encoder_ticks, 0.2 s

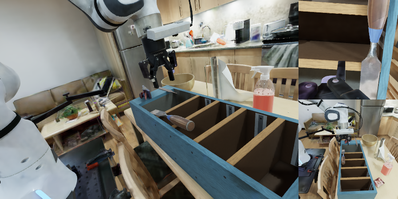R joints -10 -9 9 -144 -6 136 -89, 456 -24 320, 1 -9 -100, -100 0 -1, 70. Camera 164 -440 483, 42 82 -39, 81 -53 -24
1933,1949,2150,415,1981,3593,1041,70

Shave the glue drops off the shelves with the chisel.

1934,1949,2149,425,1985,3582,1034,70
